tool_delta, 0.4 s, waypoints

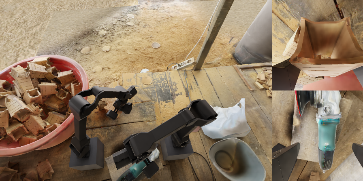R 3 747 117, 1 100 0, 61 -1 -79, 86. L -157 847 438, -36 92 18, -43 1 -90, 69. Camera 1009, -2 83 56, 100 2 0

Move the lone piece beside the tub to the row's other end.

R500500500 L527412465521501543459
